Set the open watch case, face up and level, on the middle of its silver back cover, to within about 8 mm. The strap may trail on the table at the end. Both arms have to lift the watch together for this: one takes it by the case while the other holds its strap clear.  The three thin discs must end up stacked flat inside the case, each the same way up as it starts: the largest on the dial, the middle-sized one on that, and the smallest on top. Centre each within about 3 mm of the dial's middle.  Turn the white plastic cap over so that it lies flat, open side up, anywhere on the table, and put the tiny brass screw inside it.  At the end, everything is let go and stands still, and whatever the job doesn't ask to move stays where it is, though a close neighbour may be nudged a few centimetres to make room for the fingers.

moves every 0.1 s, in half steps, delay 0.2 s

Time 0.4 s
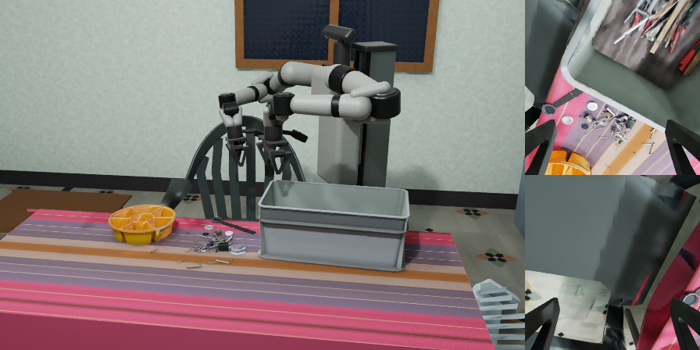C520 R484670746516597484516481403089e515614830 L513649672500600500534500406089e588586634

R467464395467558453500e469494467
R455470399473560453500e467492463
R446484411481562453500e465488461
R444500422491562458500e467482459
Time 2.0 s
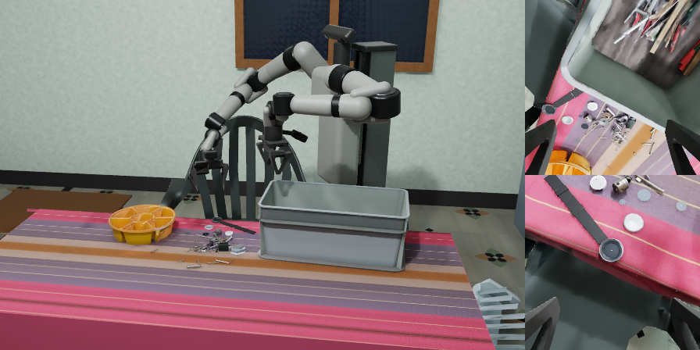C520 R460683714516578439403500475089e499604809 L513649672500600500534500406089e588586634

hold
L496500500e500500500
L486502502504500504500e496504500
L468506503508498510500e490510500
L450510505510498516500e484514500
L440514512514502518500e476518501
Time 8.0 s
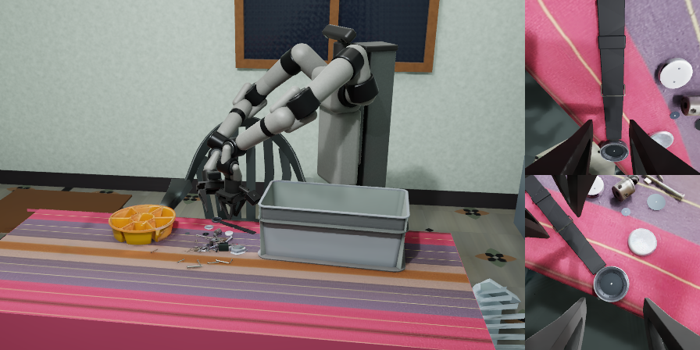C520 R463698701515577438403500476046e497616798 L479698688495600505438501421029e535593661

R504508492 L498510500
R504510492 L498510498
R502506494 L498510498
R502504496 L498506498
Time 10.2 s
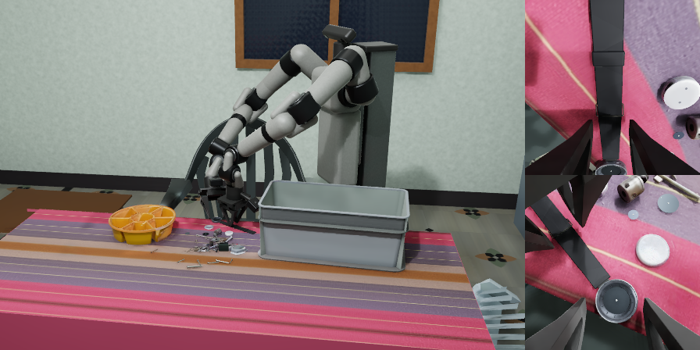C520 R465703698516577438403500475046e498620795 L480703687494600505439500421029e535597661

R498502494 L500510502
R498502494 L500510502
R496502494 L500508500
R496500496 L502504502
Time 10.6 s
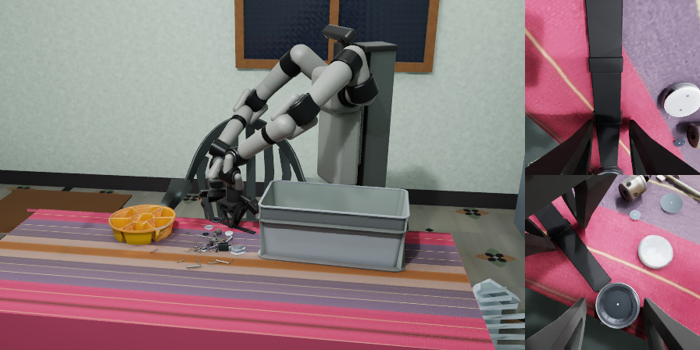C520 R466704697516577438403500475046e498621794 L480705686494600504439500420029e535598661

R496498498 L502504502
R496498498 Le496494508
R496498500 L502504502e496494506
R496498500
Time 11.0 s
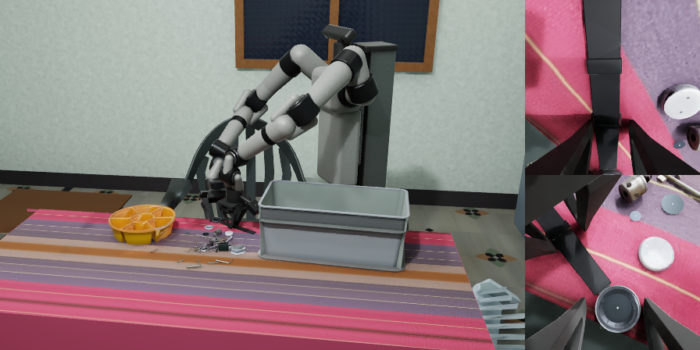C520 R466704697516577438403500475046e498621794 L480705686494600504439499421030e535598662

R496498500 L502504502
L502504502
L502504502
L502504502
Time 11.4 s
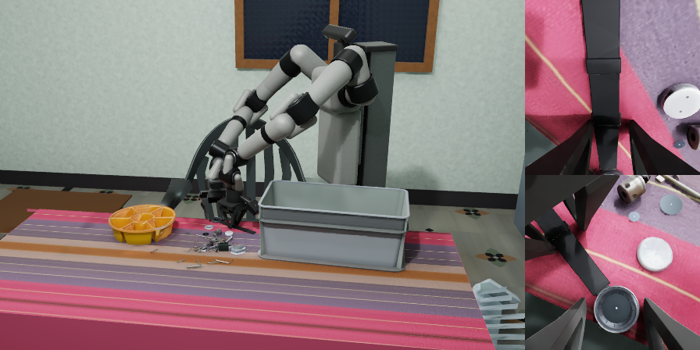C520 R466704697516577438403500475046e498621794 L480705686494600504439499421030e534598662

L502504502
L502504502
L502504502
L502504502
R500500500500500500479 L502504502502498500480
R500500500500500500479 L502504502502498500480
R500500500500500500489 L498504498500500500489
R500500500500500500491 L500502500500500500491
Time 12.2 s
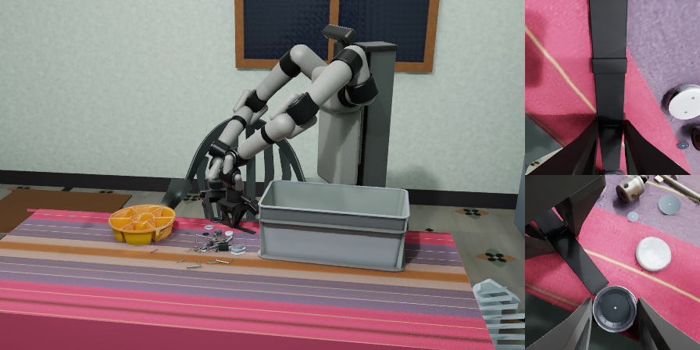C520 R465704697516577438403500475035e498621794 L480705687494600505440501420020e534598662

R500500500500500500491 L500504496500500500491
R500500500500500498491 L500504498500500500491
R500488498500498498490 L498492498
R498476498500496500490 L496480498500496500490
R498470498500494500490 L494470500
R498464496500494500490 L494466502500496500490
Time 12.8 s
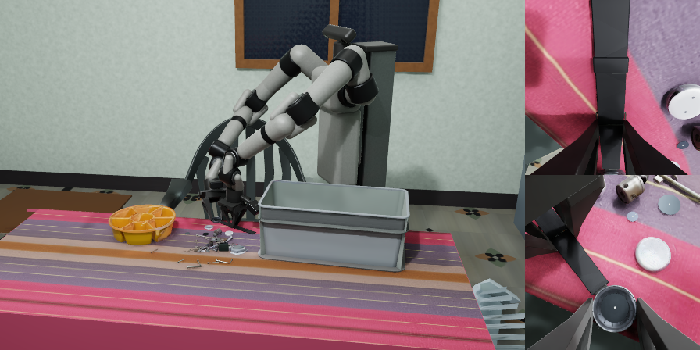C520 R465704697516577438403500475034e498621794 L480705687495600505440501420019e534597662

R496474502 L494470506
R498476504502492498490 L496470510502492500490
R498472502502486498490 L500468512502486500490
R494468500500482498490 L496464510502484500490
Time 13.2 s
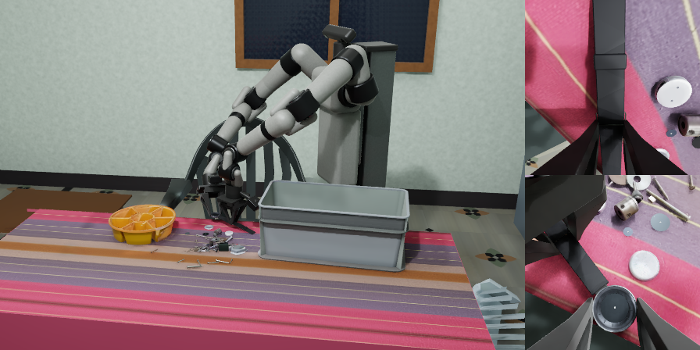C520 R465698695518577438404499471034e497618794 L480701686495600504442500419019e535595662

R494466500500482500490 L494462510502484500490
R496474500502486500490 L494468506500486502490
R498472496500486500490 L498468504500486500490
R498470496500484500490 L498466506500484500490
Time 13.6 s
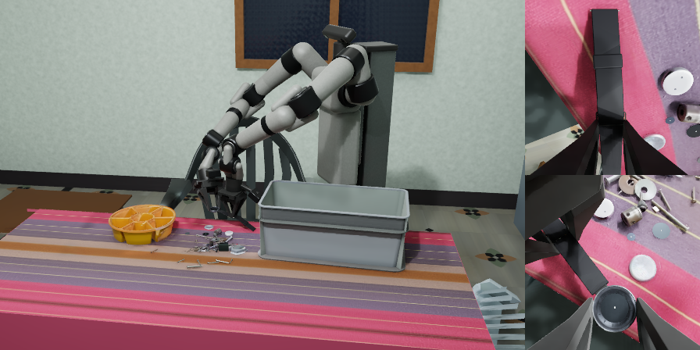C520 R464693696525577441407500462034e495615793 L480696688494600504451501413019e536592660

R496468498500482502490 L496462506500484500490
R494466498500482502490 L494462506500484502490
R496474496500486500490 L496468504500488502490
R496476498502486500490 L496470504500488500490
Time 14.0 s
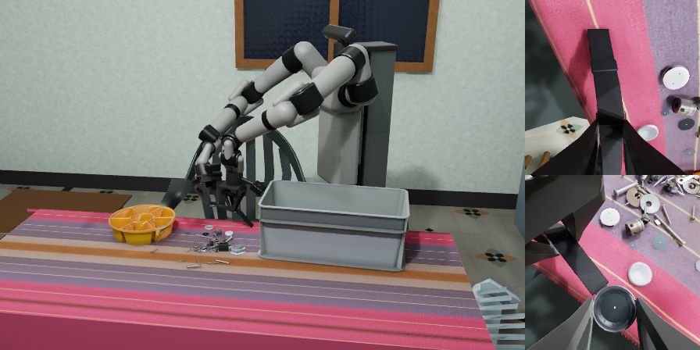C520 R464688695530577443412500453034e494612792 L480691689494600503461500408019e537589659

R498474498502486500490 L498470506502486500490
R496474498500488500490 L496470504500488502490
R496478498500490500490 L496474502500492502490
R496488502502494500490 L496484504
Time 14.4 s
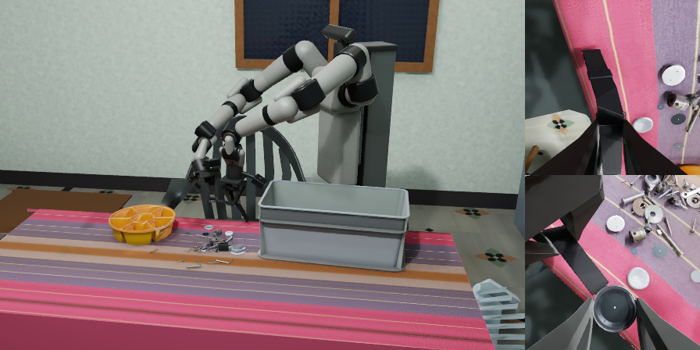C520 R463684695536576446416500445034e494610791 L480686690494600502469500405019e538586658

R498492502 L496490502
R498496502 L496492502
R498496502 L498492502
R498496502 L498492502
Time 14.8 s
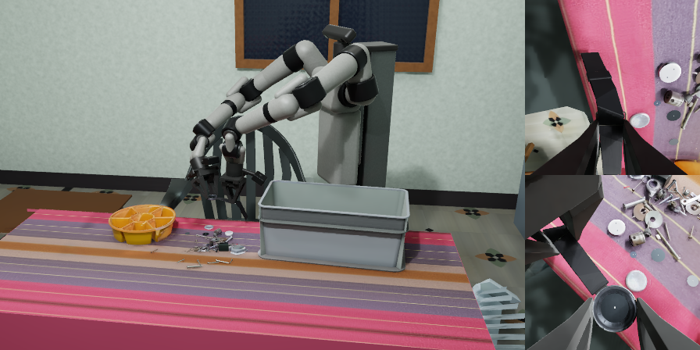C520 R463682694537576447418501443034e493610790 L480685690494600502471500404019e538585658

R498496502 L498492502
R498496500 L496494502
hold
hold
hold
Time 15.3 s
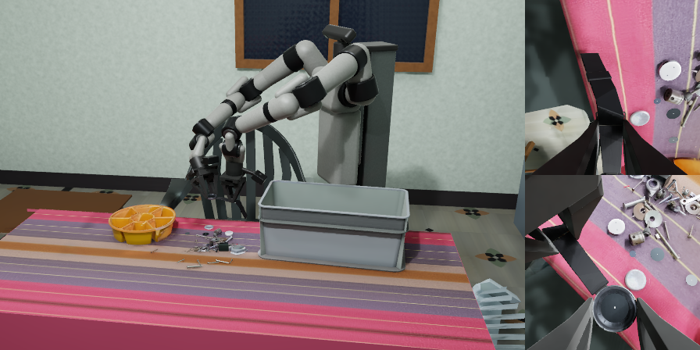C520 R462681695537577448418500442034e493609789 L480684691494600502471500404019e538584658

hold
R500506490500498500490 L498506490500496500490
R499512480500494500490 L496512482500494500490
R499516472498492500490 L499516478500492498490
R499514470498494500490 L499518476500492498490
R505520472500494498490 L503522476502492498490
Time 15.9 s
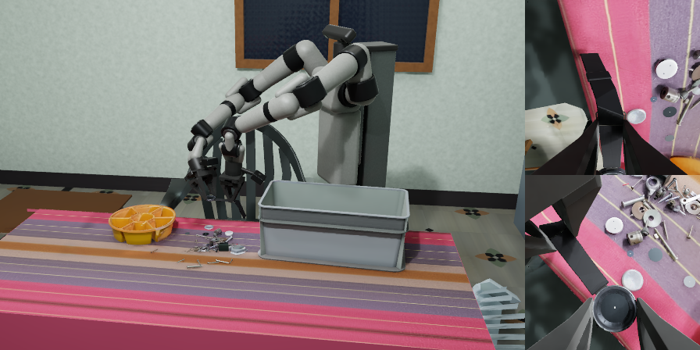C520 R461682693538577449420500440034e493610787 L479684689493600502473500404019e539584658

R504516482 L502516484502494500490
R500518484498496500490 L498520486
R496524484 L492526488500496500490
R498526484500498498490 L494528490
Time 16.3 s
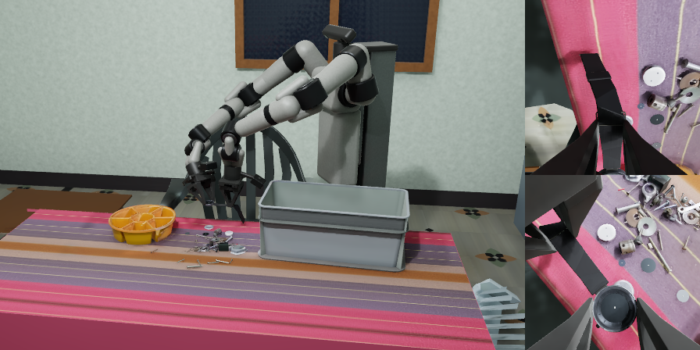C520 R461685688540577451422499437034e492613780 L478686685493600501478500403019e539586657

R498528492 L496528494
R492530498 L492530496
R494534500 L494534496
R496534502 L496534498
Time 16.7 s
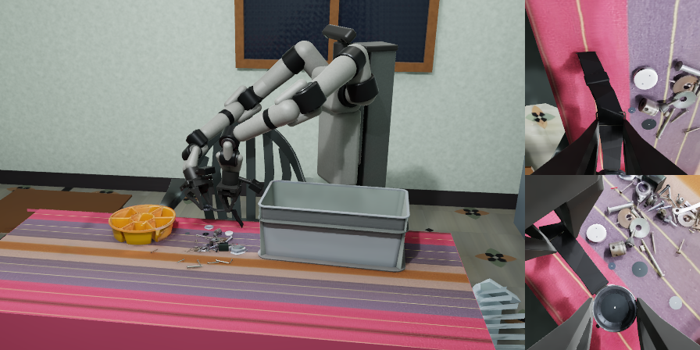C520 R459688685540577450424498436034e493615775 L476690682492600501480499402019e538589658

R498522500 L498522500
R500520500 L502520500
R500522500 L506520500
R502526502 L508524498
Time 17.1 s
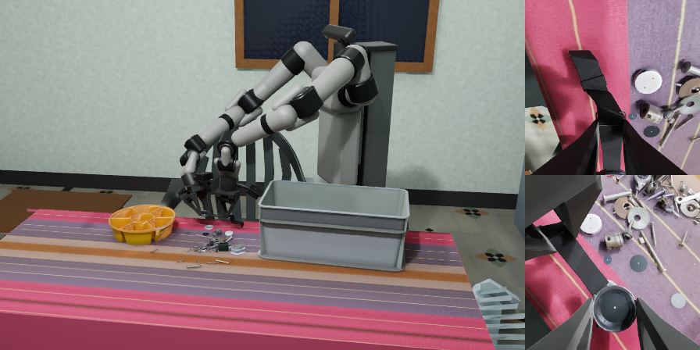C520 R457693684540577451424499435034e494617771 L475694682493600500480499402019e536592659

R502526502 L510524500
R502518502 L508520498
R504516504 L510516498
R504514504 L512516500
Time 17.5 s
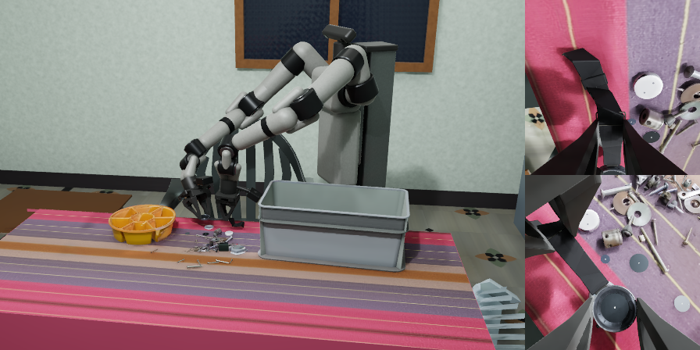C520 R457696684541577451424499435034e494619768 L475697682492600501481499402019e536594659

R506518502 L510516500
R508518502 L510516500
R508518500 L510514500
R508516500 L510514500
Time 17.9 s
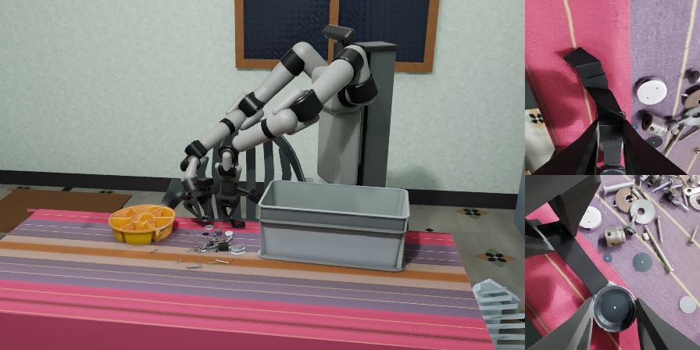C520 R458697684541577451424500435034e494619768 L476698682492600501481500402019e536594659

R508516500 L510514500
R510516500 L510514498
R510514500 L510514496
R510516500 L510516496
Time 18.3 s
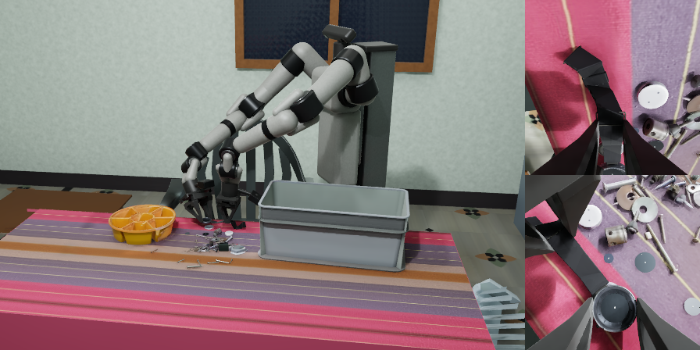C520 R459699684541577451424499436034e495620768 L476699682492600501481500402019e536595659

R508516500 L512518496
R512518500 L512520496
R512518500 L514524496
R512518500 L514526498
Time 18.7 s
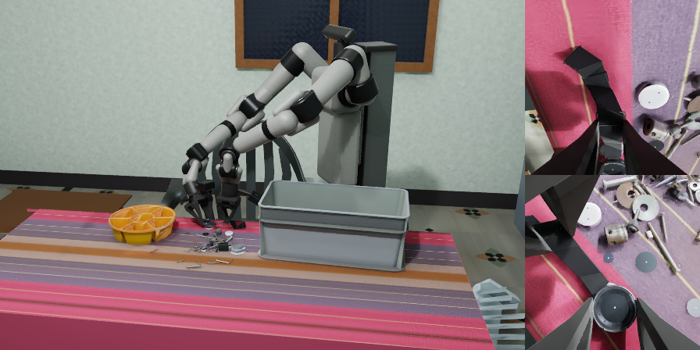C520 R459700684540577451423499436034e495621767 L476699682492600501481500402019e537595659

R512516500 L516522500
R512516500 L518524502
R512516500 L518526502
R512514502 L518524502
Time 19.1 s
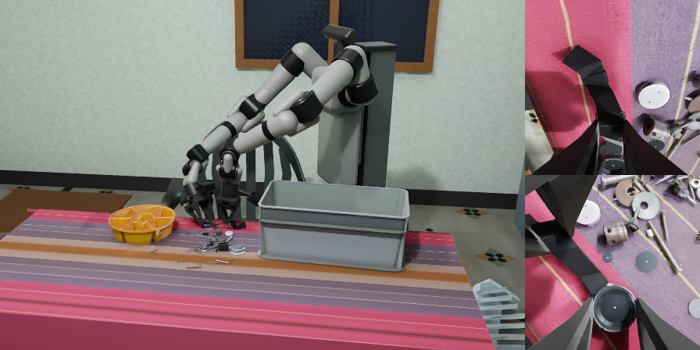C520 R459701684539577451423498436034e495621767 L476700682491600501481499402019e537595659

R512512502 L520524503
R512510502 L520524501
R512510502 L520524503
R510512502 L520524503
R508508502 L520524503
R508506502 L520524503
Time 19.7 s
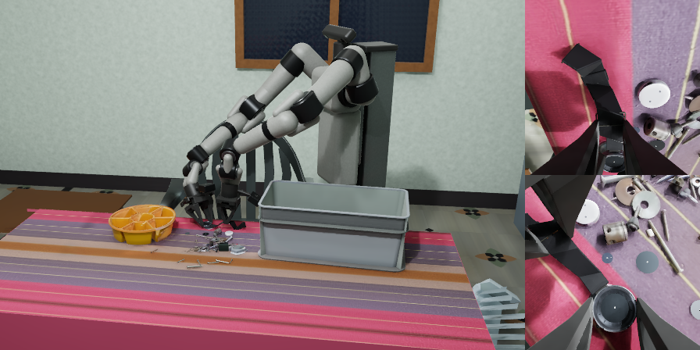C520 R459702684540577450423498436034e495622766 L475700682490600501481500402019e537595659

R506504502 L520524503
R506506504 L520524503
R506506504 L520524503
R506504502 L520524503
R506504502 L520524503
R506504502 L520524503
R506504502 L520524503
R506504502 L520524503
R506504502 L520524501
R506504500 L520524501
R506504500 L516512500
R504504502 L510500500
R504504502 L508494500
L508496498
L512500498
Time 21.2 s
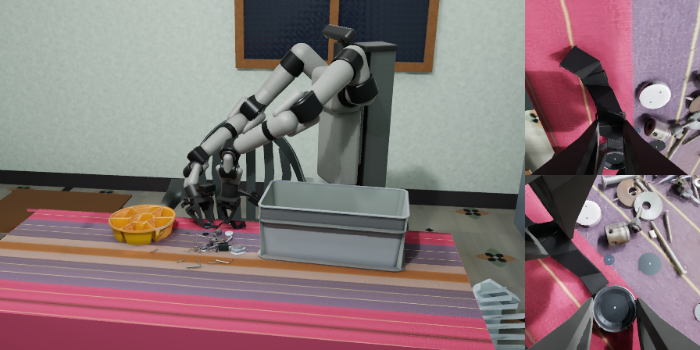C520 R460702683540577450423499436034e496622766 L476700682491600501480500402019e537595659

L510502496
L508502494
R496498500 L506502496
R496498500 L506502496
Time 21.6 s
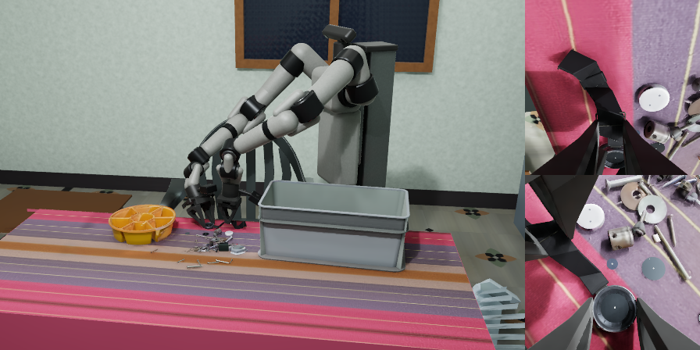C520 R461703683541576450424499436034e496622766 L477699682492600502481500402019e537595658

R496498500 L506502496
L506502496
L506502496
L506502496
L504502496
L504502496
L504502500
L504502500
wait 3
R500502504 L502502502
R500502506 L502502506
R500502508 L500502510
R498502508 L498500512
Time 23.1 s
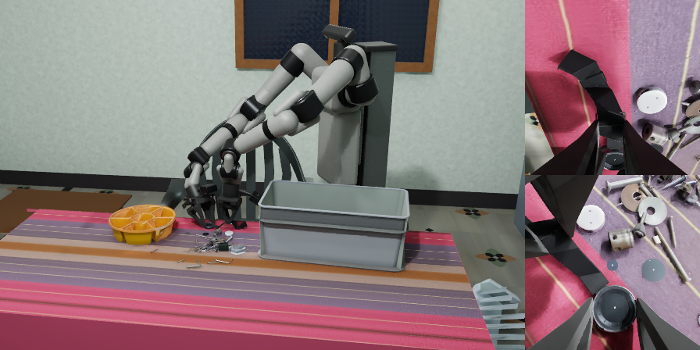C520 R461702683541576450424499435034e496622766 L477699682493600501480500402019e537595658

R496504508 L498504510
R496506504 L496506508
R496506504 L496504508
R496504504 L494500510
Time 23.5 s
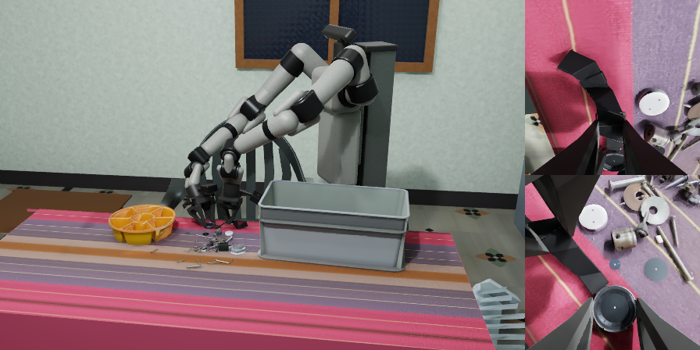C520 R461703683541576450424499435034e496622767 L477699682493600502480500402019e537595658

R498504504 L494500508
R496504504 L494500506
R496504504 L494500508
R498504504 L494500506
R498502502 L496500504
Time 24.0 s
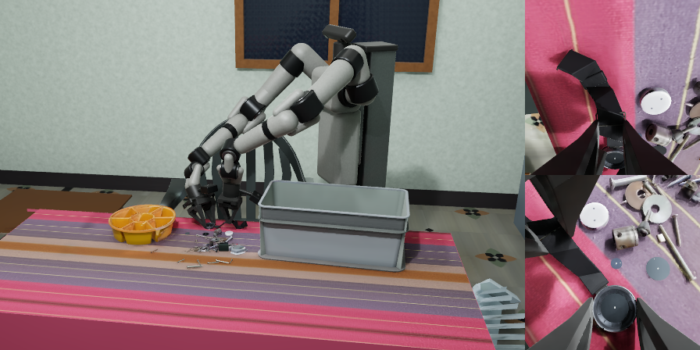C520 R461703684541577451424499435034e496622767 L477699683493600502480500402019e537595659

L496500502
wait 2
L498500502502500500518
L498500502502500500518
L500500502502500500513
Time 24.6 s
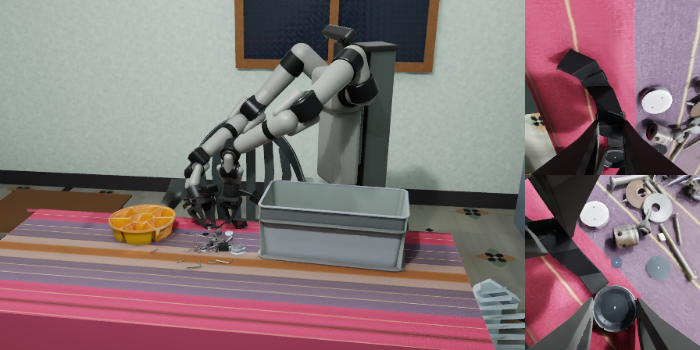C520 R461703684541577451424499435034e496622767 L477699683493600501480500402020e537595659

hold
hold
hold
hold
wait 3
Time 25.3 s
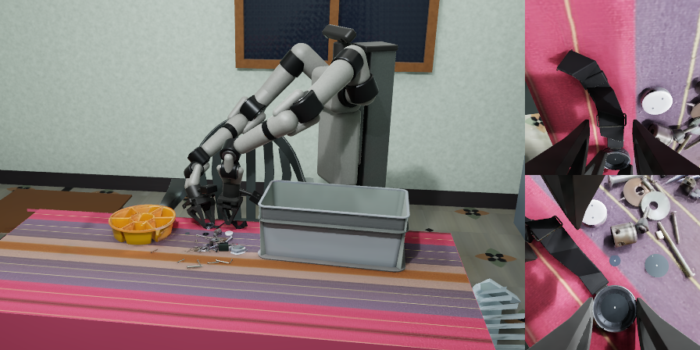C520 R461703684541577450424499435034e496622767 L477700683493600501480500402035e537595659

hold
R502500500500498500514
R502500500500498500513
R502500500500498500510
R502494494
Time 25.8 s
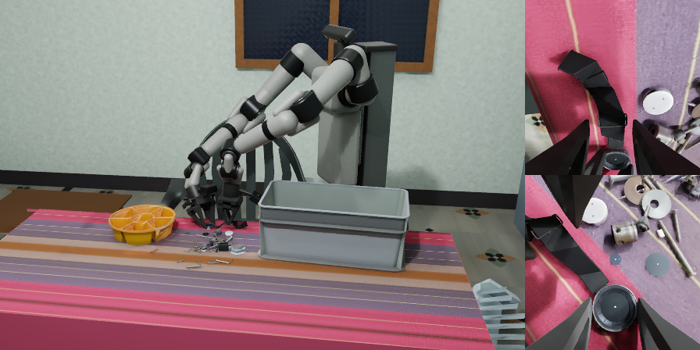C520 R461704684541577451424499435040e496623767 L477700683493600502480500402035e537595659

R502494494
R502496496
R500484498 L500488500
R498472500 L500476500
R494464502 L500468498
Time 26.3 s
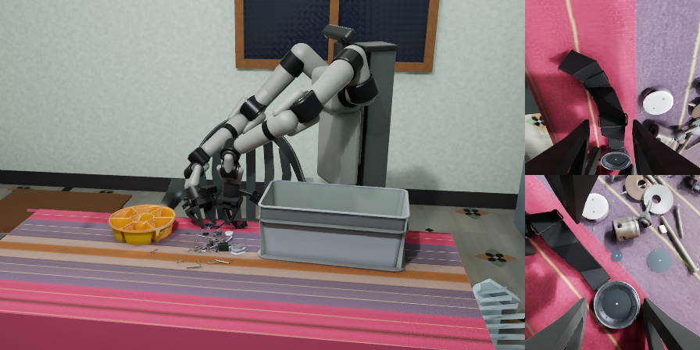C520 R461704685541577451424500435045e496622767 L477700683493600502480500402035e537595659

R492470500 L500472498
R490470502498500500495 L498474496
R492470504498500500495 L500472494
R490466506 L500466496
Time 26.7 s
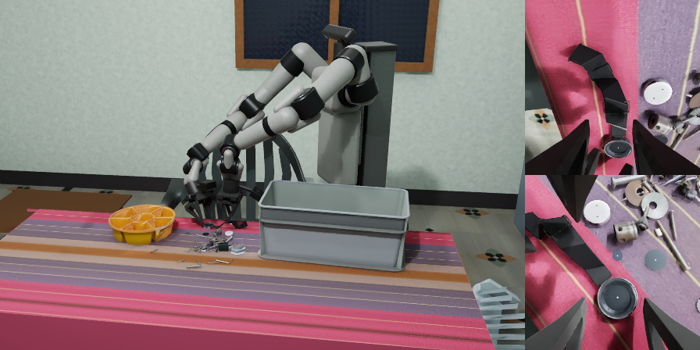C520 R460700686541577451424500435045e495621770 L477696684493600503480502402035e537592658

R488464506 L500464494
R488464506 L500466494
R492474502 L500478494
R494474502 L500478496498498500505
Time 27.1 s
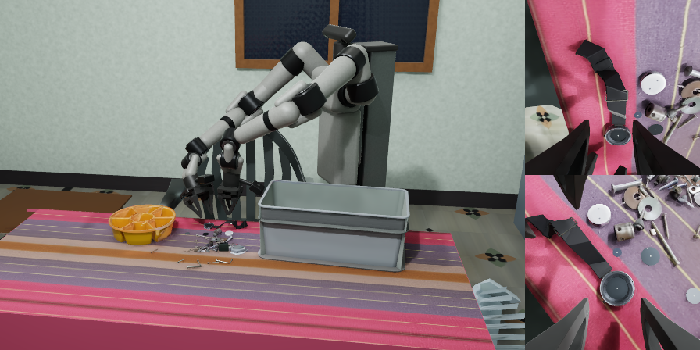C520 R458695688541577451424499435041e494619773 L478690684493600503480502402035e538589657

R496470502 L502472498498500498505
R492470504 L500470496
R494478500 L498480496
R500488496 L500492498
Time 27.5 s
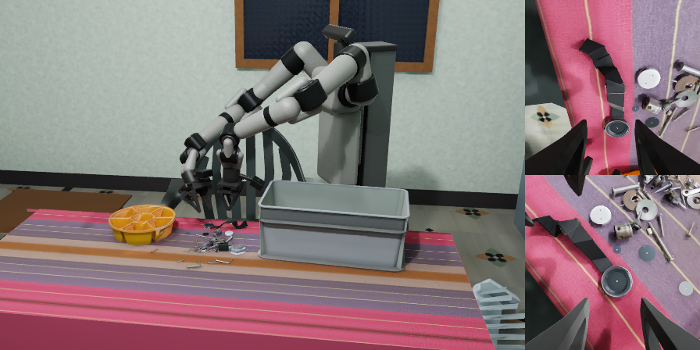C520 R457691689541577451424499435041e493617775 L478686683494600502480501402039e539586657

R504492494 L500496498
R502492494 L500496500
R502492494 L500496500
R500492496 L500496498
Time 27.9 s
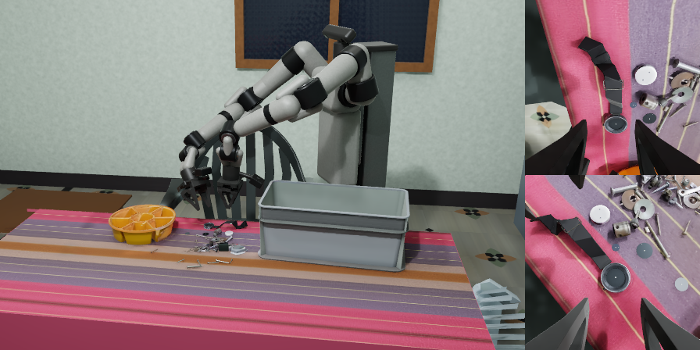C520 R456690690541577451424499435041e493616776 L478685683494600502479501402039e539585657

R500496496 L500496498
L500496498
hold
hold
